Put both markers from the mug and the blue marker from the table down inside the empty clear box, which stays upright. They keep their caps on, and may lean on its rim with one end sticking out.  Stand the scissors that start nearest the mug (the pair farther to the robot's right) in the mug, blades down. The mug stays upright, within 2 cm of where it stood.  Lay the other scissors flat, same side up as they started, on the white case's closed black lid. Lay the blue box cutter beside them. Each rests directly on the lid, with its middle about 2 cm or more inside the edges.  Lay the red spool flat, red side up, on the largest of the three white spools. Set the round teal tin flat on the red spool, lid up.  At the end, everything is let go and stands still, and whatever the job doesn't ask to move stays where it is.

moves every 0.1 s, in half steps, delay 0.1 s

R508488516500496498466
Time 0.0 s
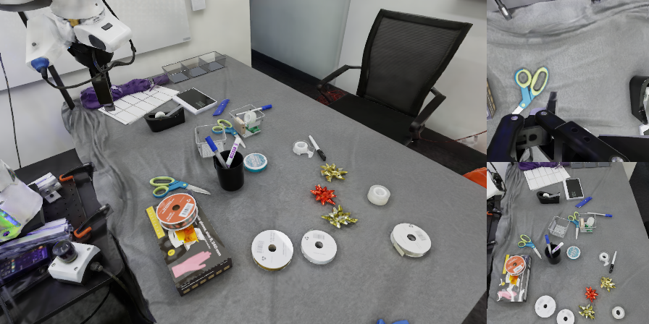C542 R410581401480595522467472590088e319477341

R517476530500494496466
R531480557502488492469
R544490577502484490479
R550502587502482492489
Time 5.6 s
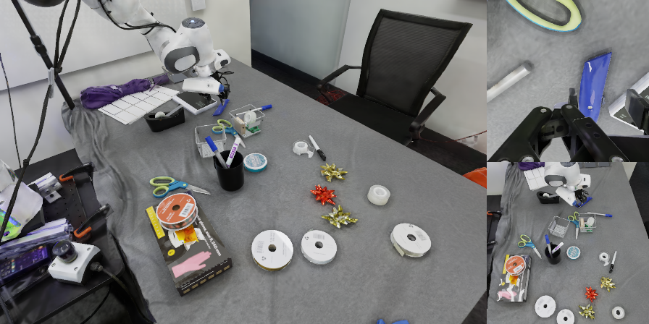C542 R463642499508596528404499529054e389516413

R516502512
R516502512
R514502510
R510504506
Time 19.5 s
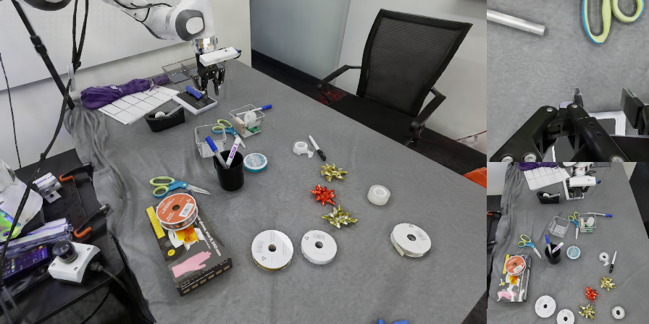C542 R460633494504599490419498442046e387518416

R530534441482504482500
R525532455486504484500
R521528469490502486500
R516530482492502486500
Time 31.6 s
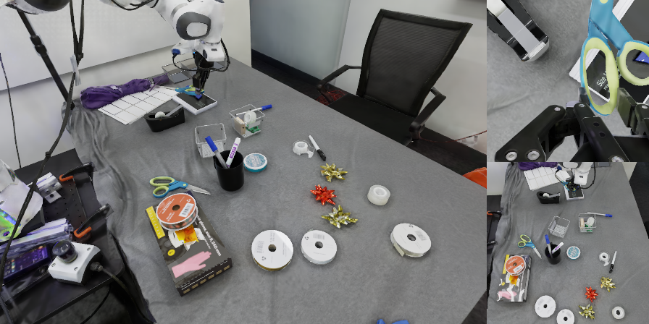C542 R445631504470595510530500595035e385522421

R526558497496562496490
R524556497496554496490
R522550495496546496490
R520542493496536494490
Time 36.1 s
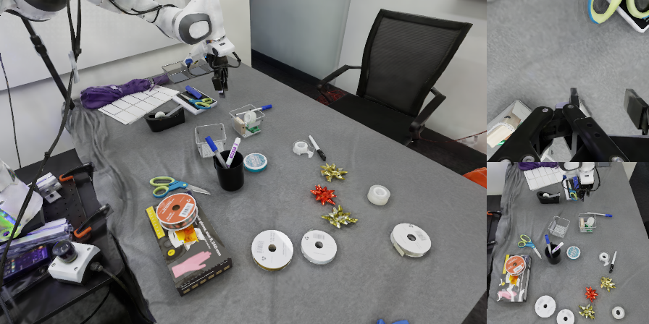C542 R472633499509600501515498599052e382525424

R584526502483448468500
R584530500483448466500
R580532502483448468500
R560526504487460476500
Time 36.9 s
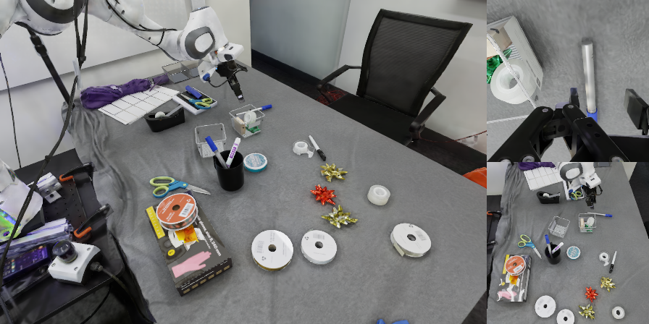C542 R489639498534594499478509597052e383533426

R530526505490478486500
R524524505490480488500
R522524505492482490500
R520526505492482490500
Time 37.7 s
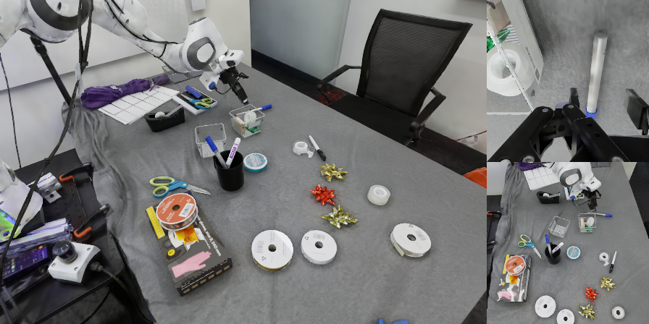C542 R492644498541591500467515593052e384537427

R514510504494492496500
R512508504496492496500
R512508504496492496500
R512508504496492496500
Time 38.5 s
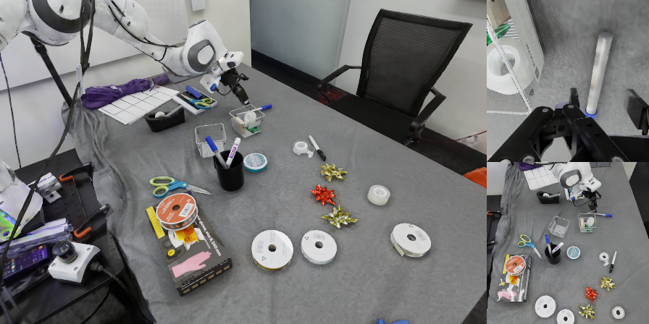C542 R493645498543590500464518592052e384539427

hold
hold
hold
R496498498
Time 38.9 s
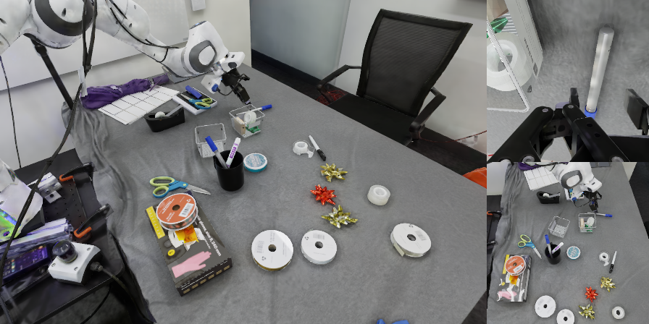C542 R495645498544590500464518592052e385540427

R494500498
R494500500
R496500500
hold
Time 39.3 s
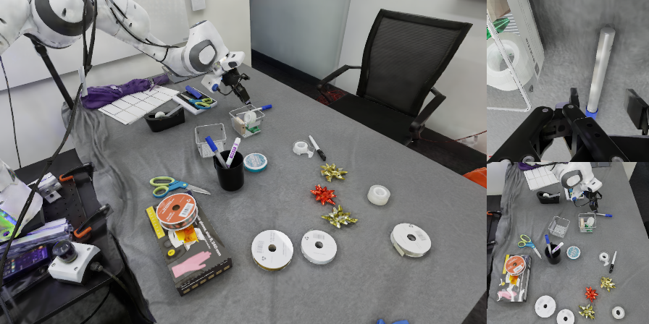C542 R495645498544590499464518592052e385540427

hold
hold
R500510500502498500481
R504518498502498500481
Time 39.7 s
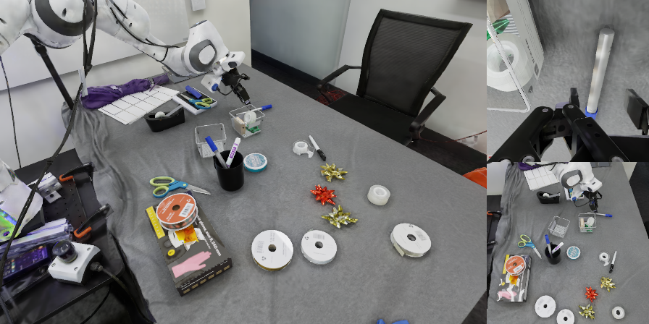C542 R494645498543590499464518592050e385540427

R506524496502498500484
R508524496502498500494
R510524500
R512522504
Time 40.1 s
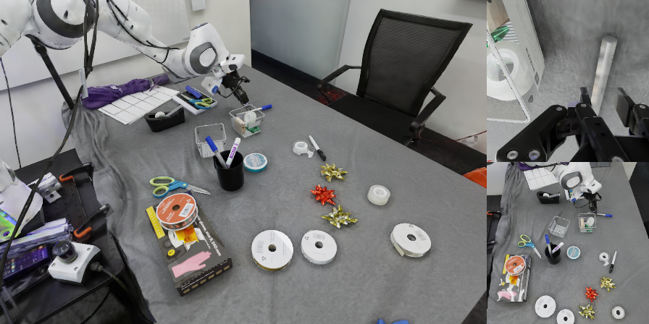C542 R494648497542591499464518591032e386541427

R512522508
R514522508
R512520508
R512514508
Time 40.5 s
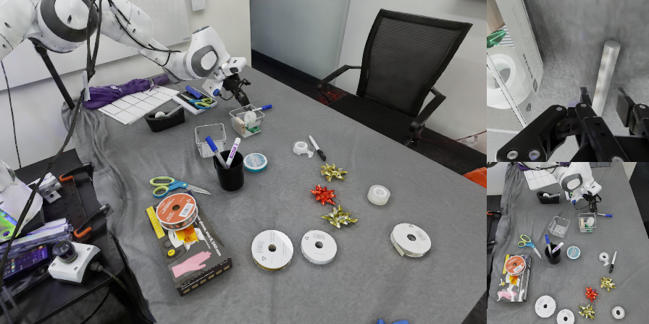C542 R495651497542591499464518591032e386543427

R510510508
R508506508
R508504508
R506504506
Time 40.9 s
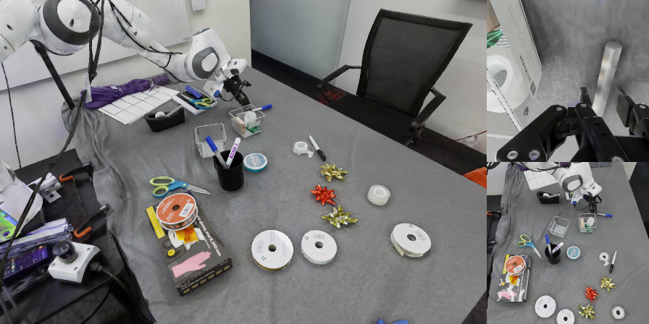C542 R495652497542591499463518591032e387545426

R506504506
R506502504
R504502504
hold
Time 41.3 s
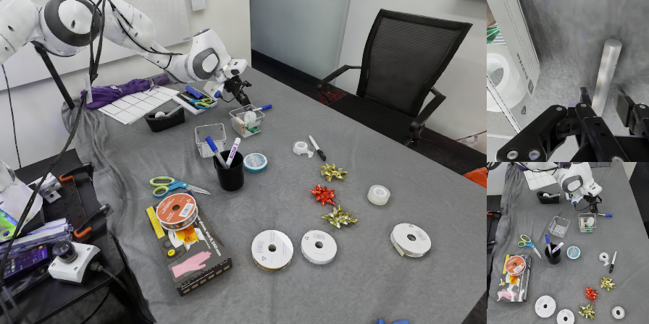C542 R496652497543590500463518591032e387546426

hold
hold
hold
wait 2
R498500498500500500468
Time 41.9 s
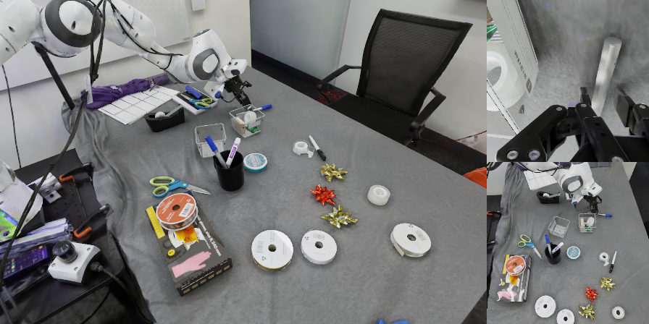C542 R496652498543590500463517591032e387546426

R498500498500500500468
R498500498500500500472
R498500498500500500481
R498500498500500500488
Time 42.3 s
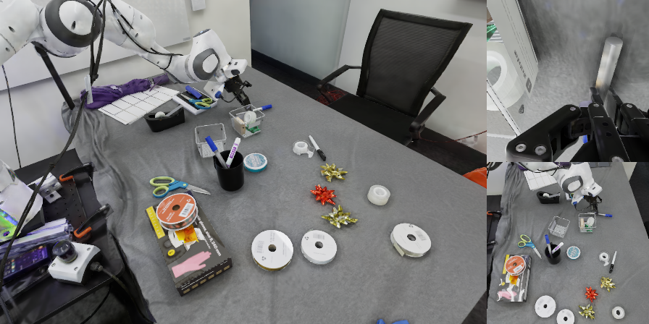C542 R496652498543590501463517591013e387546426

R498500498500500500488
R498476498500500500488
R498454498
R492416490498502506490
R486382484496504510490
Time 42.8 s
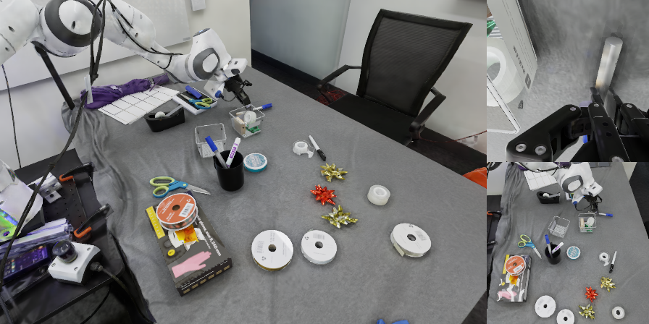C542 R497650499544590502463517591013e387545426

R463364453491510526490
R440362426487514538490
R416374404487516548490
R399386391487516552490
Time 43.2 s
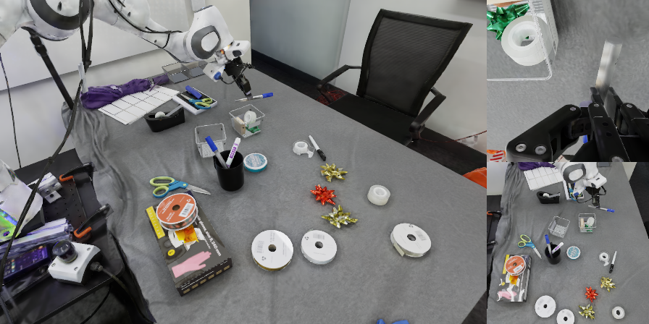C542 R496633495537593497465516592012e386534424

R412426416491510540490
R416444422493508536490
R416456426493508536490
R412458420491510538490
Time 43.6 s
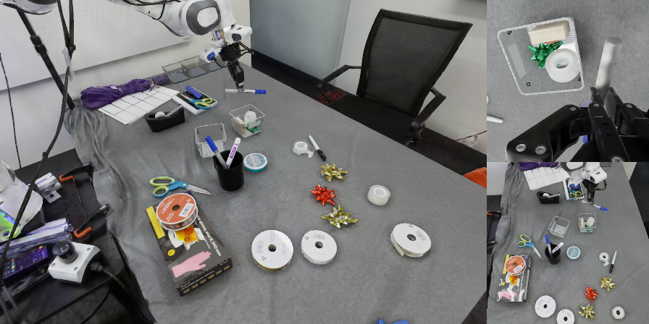C542 R488621484519598492468514594012e385519419

R412450416491510538490
R412444414491512538490
R412442414493512538490
R410444412493512536490
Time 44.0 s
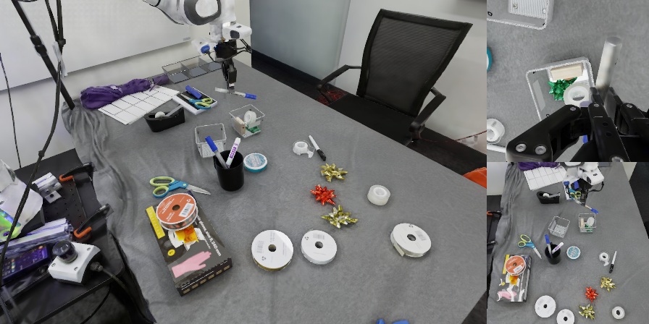C542 R479616474503599487471513595012e385513414

R410448412493512536490
R408452412491510536490
R406458412491510538490
R406462410493512538490
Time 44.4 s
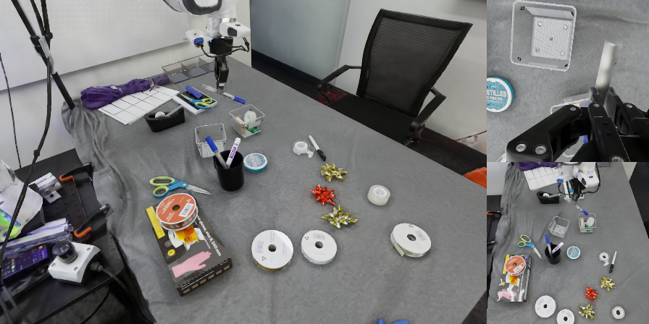C542 R470610463487598484473512596012e385506409

R406466410493512536490
R410486412493512536490
R410504414493512536490
R418514426493510532490
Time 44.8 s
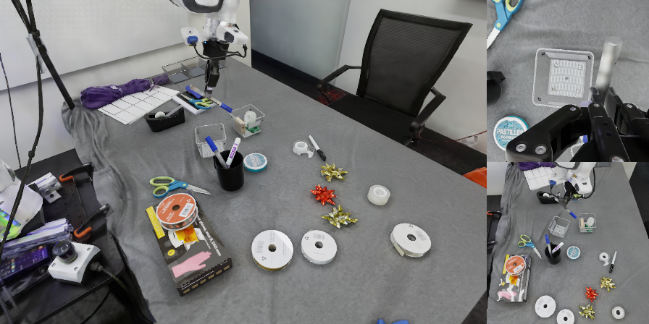C542 R461608451470594482476511597012e385502405

R437540448493508524490
R453556469496506516490
R464546483496504510490
R478554491498502504490
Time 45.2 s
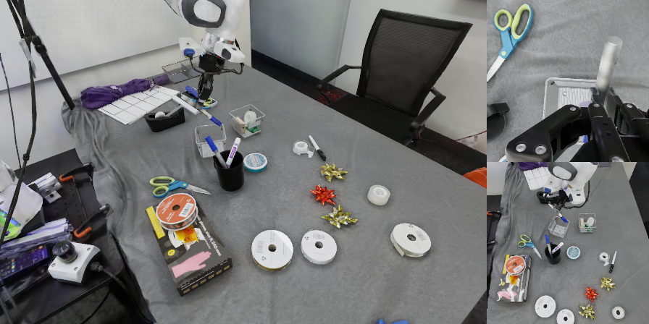C542 R454614444460590481478510597012e386502404

R486554496
R488544496
R490540494
R490536494
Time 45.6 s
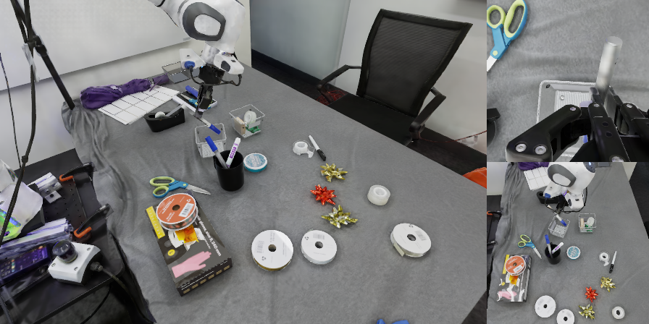C542 R453622444460589481478511597012e387505405

R492532494
R490524494
R490520494
R490518494
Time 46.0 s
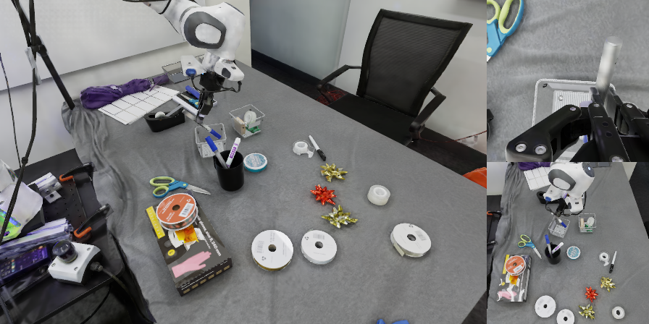C542 R453627444460590481478511597012e388507406

R492518494
R492518494
R490520494
R490516494
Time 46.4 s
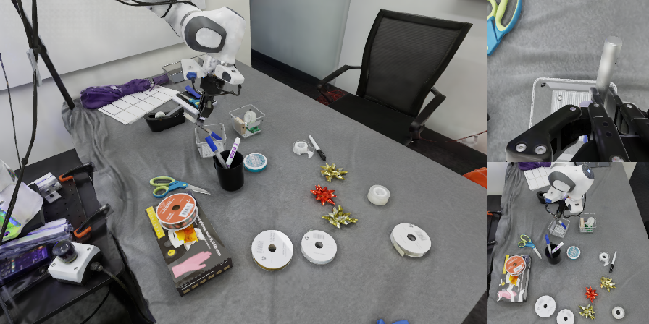C542 R453630444460590481478510597012e389508407

R490510494
R490506494
R492502494
R492500494
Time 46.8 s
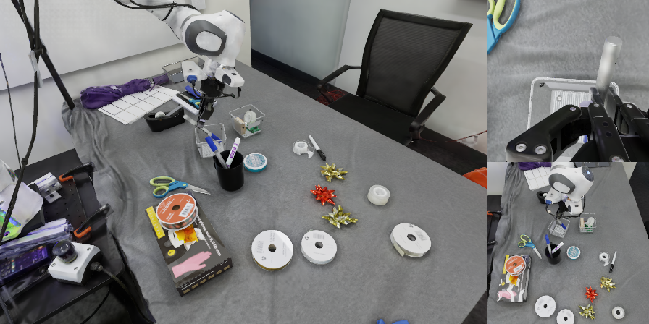C542 R453631444460589481478511597012e389509407

R492500494
R492498496
R494498498
R496496500
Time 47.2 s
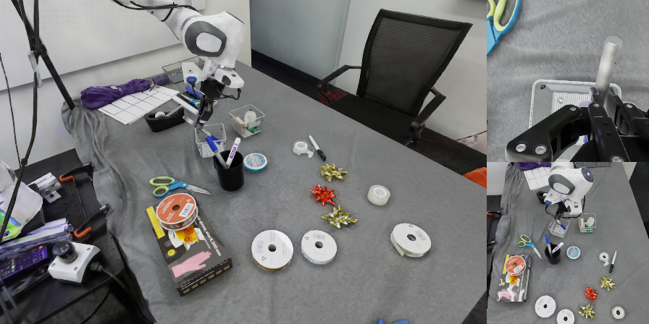C542 R452632443459589481478511597012e390509407

R496494500
R498494500
R498494500
R498494500
R498494500
R498494500
R498496498
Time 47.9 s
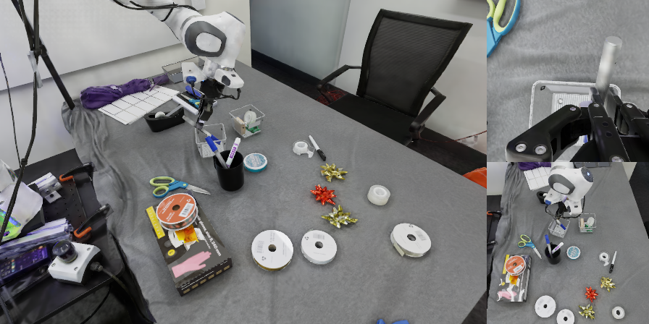C542 R452632443459589481479511597012e390509407

R496498498
R496500498
hold
hold
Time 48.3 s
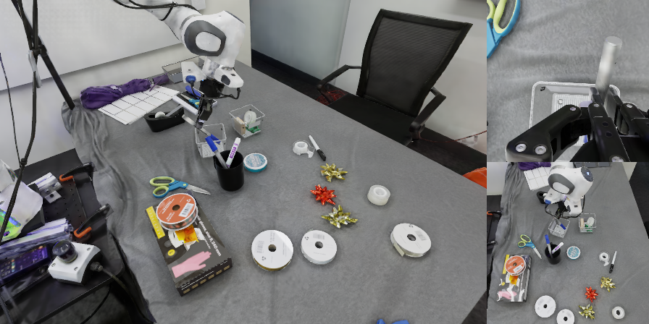C542 R452631443459589481479511597012e389508407

hold
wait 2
R500498500498500500534
R500498500498500500534
R500498500498500500532
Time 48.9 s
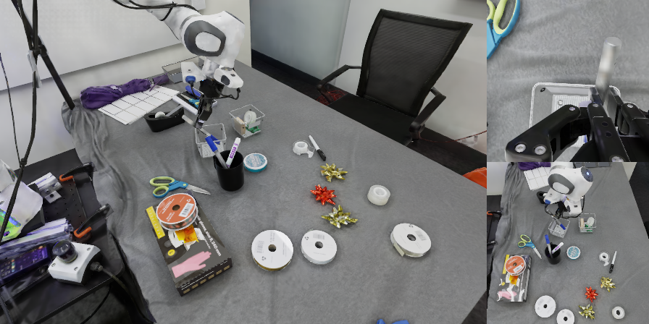C542 R452631443459589481479511597018e389508407

R500498498498500502523
R510480502498500502514
R522460509500500500505
R534428509500506496500
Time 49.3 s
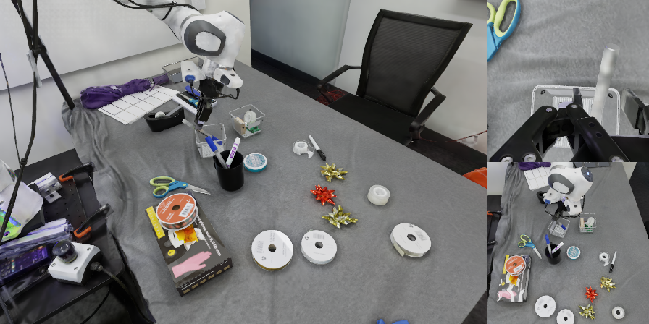C542 R451630443458589481480511597046e389508406

R540402507500512492500
R538396487498524486500
R531400469499532480500
R525416445497540476500
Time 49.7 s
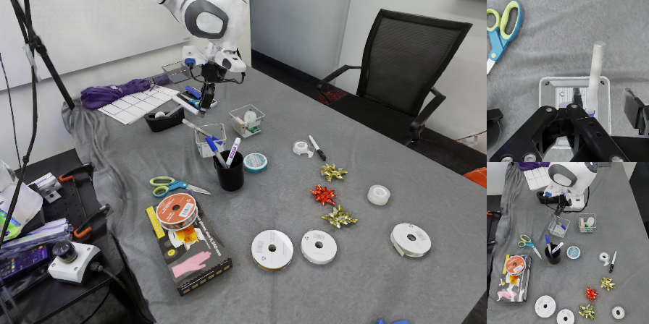C542 R456618445460591485488511599046e387504403

R518432428497542476500
R516450416497544472500
R516462412497544472500
R514474408497544472500
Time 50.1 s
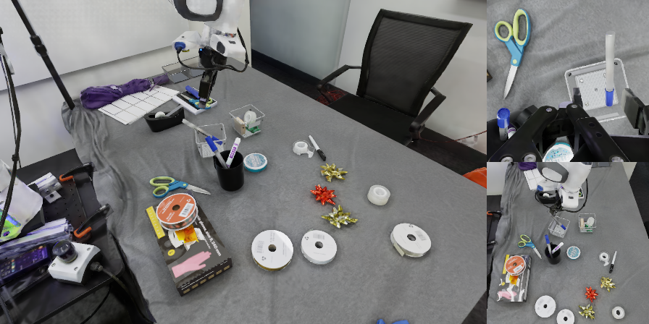C542 R461606435468594492512512599046e382494396

R514482406499544470500
R517490404499542470500
R517496404499542470500
R516506406499544472500
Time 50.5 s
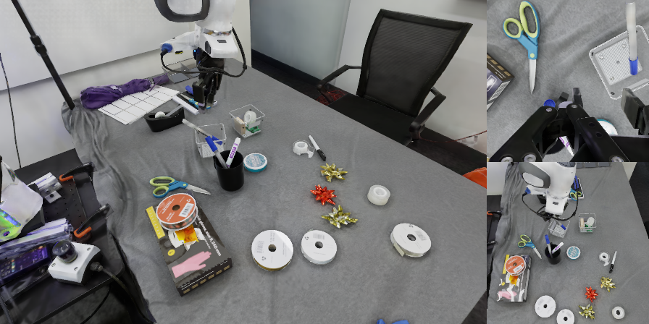C542 R465603421479598497536510593046e376486388

R516514408499544472500
R516532416499542472500
R514544424497540472500
R509560450497528478500
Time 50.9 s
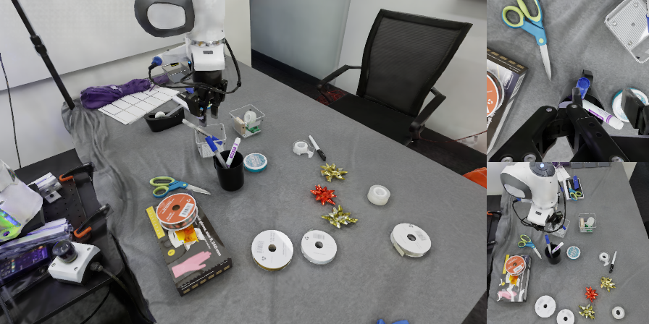C542 R468605408491600500558505581046e372482382

R505564472498518484500
R504552488498508490500
R508548498498504492500
R514546502500502494500
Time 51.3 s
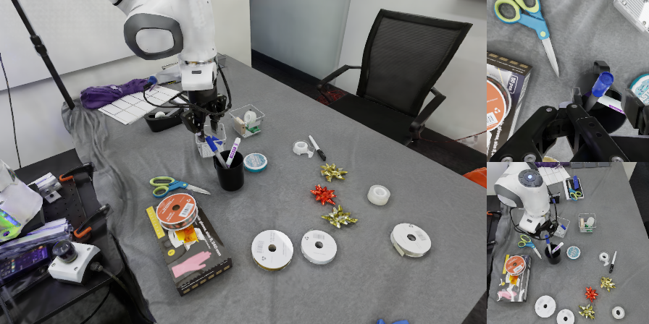C542 R468613402497600500566502575046e372482381

R516544504
R516538502
R518534500
R518532498
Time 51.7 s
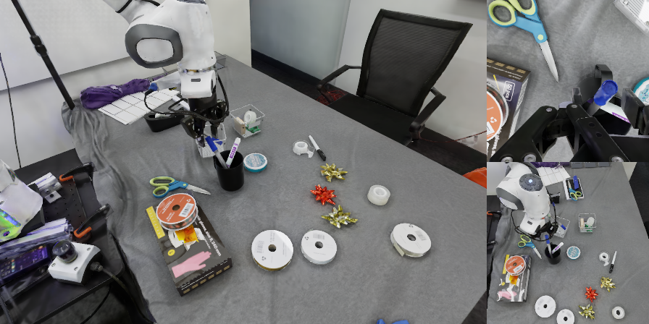C542 R467617403498600500567501574046e374483383

R518532498
R518532496500496496500
R518534496500496496500
R518530494500496496500
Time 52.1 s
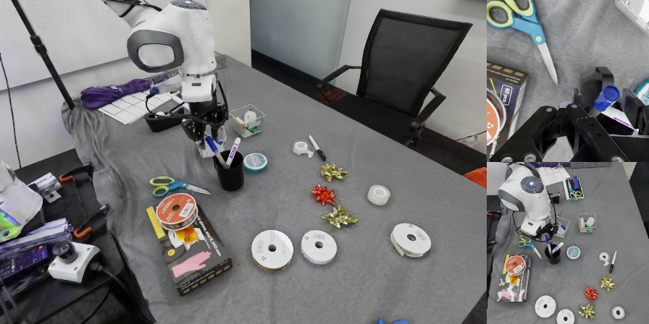C542 R467620403498600500568501574046e375484384

R520524497500496494500
R520518497500496494500
R518514496500494496500
R518512496500494496500
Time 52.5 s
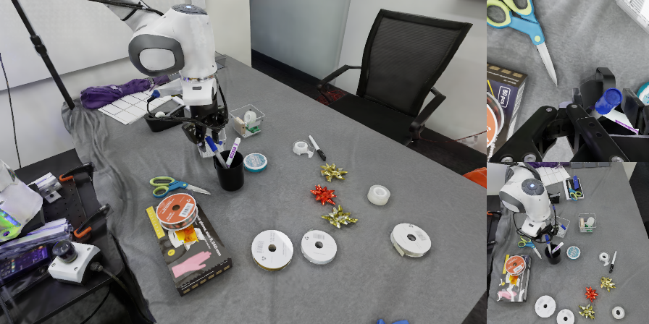C542 R467622403498600500568501573046e376485385

R518512496500496496500
R516512496
R512510498
R508506500
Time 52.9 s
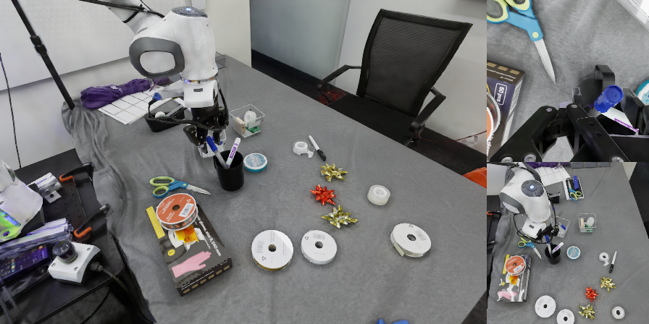C542 R468623403499600500567500574046e376485386

R506500502
R506496502
R504496502
R502496500
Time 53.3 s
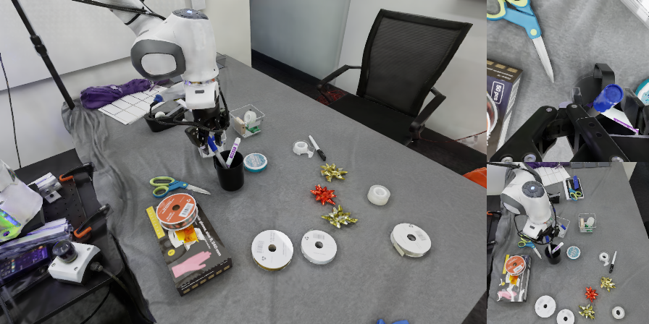C542 R469624403500600500566500575046e377486386

hold
hold
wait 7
R498500500500500500460
R498498500500500500460
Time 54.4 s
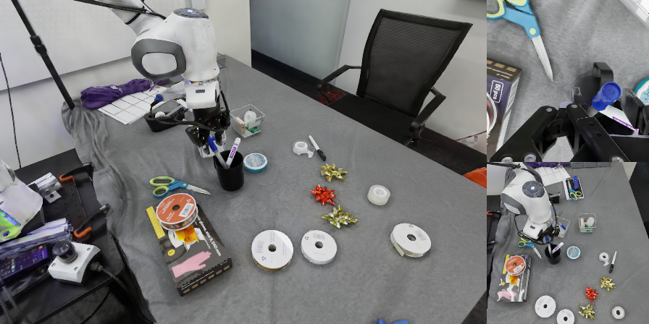C542 R469623403500600500567500575044e377486386

R498498500500500500460
R498498500500500500467
R498498500500500500477
R498498500500500500484
